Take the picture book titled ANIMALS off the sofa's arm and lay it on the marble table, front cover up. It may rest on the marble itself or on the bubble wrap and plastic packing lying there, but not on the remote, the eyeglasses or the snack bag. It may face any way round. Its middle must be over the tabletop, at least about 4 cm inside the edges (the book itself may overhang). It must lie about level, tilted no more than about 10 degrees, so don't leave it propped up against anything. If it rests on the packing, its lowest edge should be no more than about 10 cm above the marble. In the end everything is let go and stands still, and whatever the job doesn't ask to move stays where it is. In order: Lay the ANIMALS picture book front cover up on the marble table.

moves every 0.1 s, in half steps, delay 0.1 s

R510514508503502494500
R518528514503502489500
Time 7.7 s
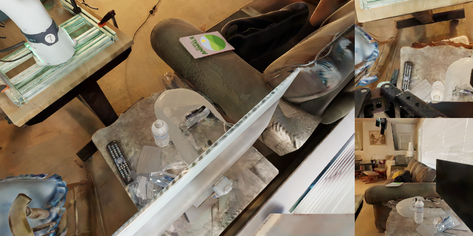C563 R448551370470595499574524563088e362490423

R533552527508504479493
R541570539511506474493
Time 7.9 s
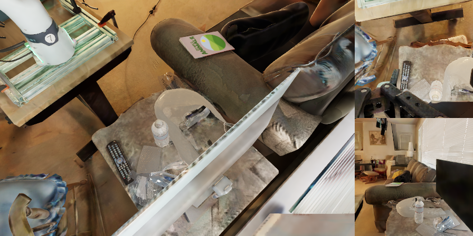C563 R450553371472596500575522563087e362490423

R536568540511508474495
R533570543511508471494
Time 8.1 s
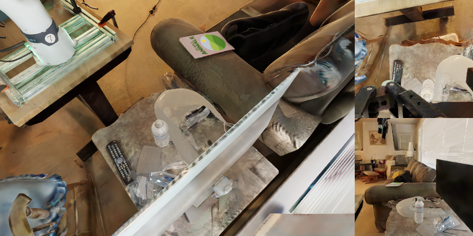C563 R453558373477597503576516563081e361490423

R535570544511508468494
R537574547512510465500
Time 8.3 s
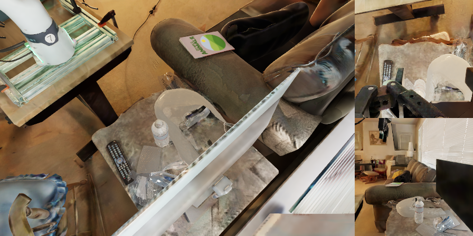C563 R456563375483598507578509562077e360490424

R525556537508508474500
R525556537508508474495
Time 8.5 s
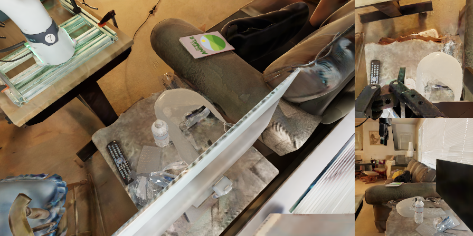C563 R460569378490599510579502561075e359491425

R531558540511508471495
R537568544513508467500
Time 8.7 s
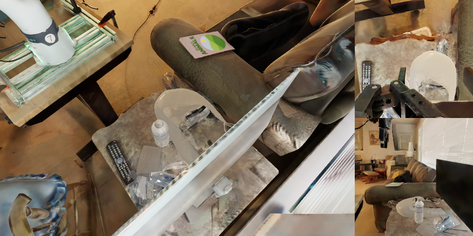C563 R462573380496599512580496560072e357491425

R527554535510506475500
R525556534508506474494
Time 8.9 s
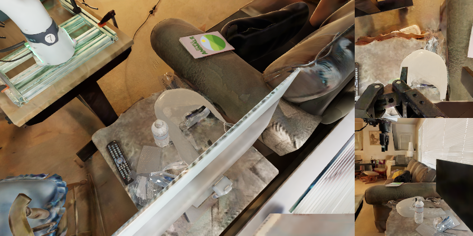C563 R465578383503599515581489558070e356491425

R532556536510506469494
R538564541513506467500
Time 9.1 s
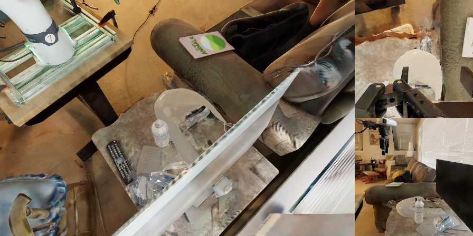C563 R468583385508598517581483556066e356491425

R524550532510504475500
R525554531510504475494
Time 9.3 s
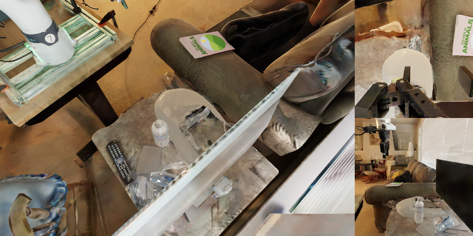C563 R471588388516597520580476554064e355491425

R532556533511504471494
R542568537513504467500
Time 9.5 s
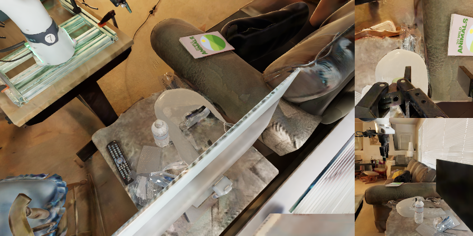C563 R473591390521595521580470553060e355491424

R530556530510502475500
R531560528508504476495
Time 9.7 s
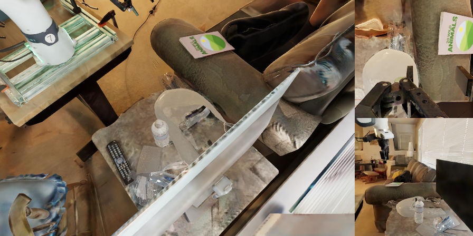C563 R476596393529593524578463551057e355491422

R538562530510504475495
R546570536513504469500
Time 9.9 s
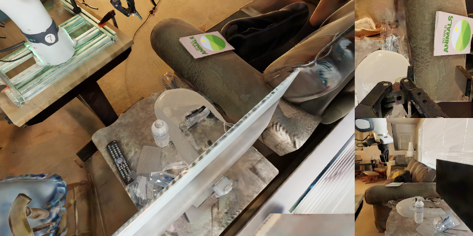C563 R478600395535590525576457549054e357490420

R533558527510504478500
R533564524508504479494
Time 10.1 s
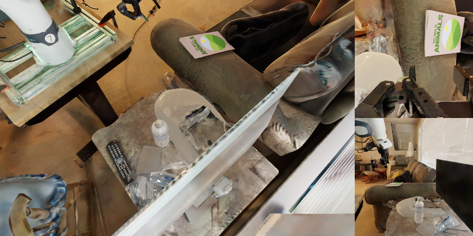C563 R481604399542586528573450547052e360489416

R538566525508504476494
R547572531510506472500
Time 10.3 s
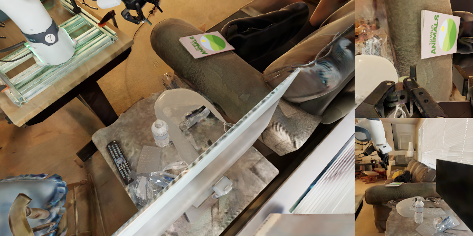C563 R483609401546583530571445544048e364488413

R540560520507504481500
R546564518505504479494
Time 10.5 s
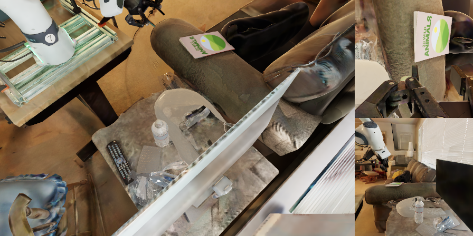C563 R485614404553579532567438541046e370488410

R556566520505506476494
R563572524507506472500
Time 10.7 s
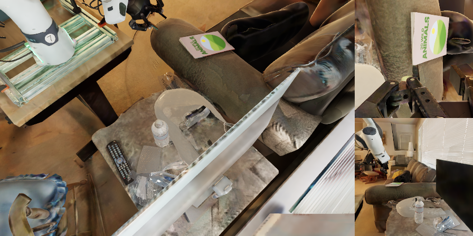C563 R487618406557575533564434539042e377488408

R553560520505504479500
R552558518507504481500
